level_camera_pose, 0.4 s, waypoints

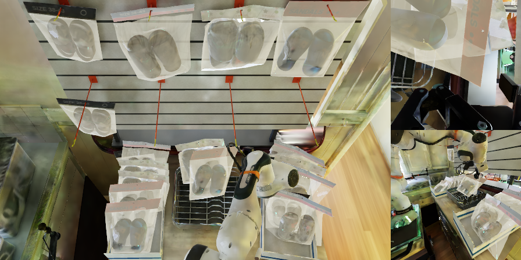R 217 1191 707, -44 65 61, -9 -71 69, 68. Camera 1504, 0 80 59, 100 0 0
R554798427456565561491429569068

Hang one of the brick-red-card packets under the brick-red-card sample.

R555802428457562566496426567068
